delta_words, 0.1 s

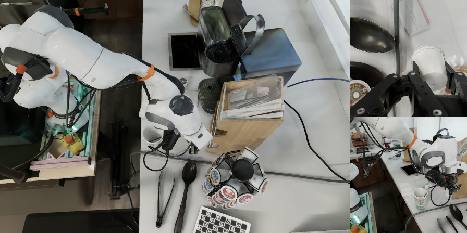R 94 906 322, 22 97 -2, 10 0 100, 37. Camera 1002, 0 89 45, 100 0 0

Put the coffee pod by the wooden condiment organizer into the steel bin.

R left 13 up 37 away 36 ccw 1 open 1
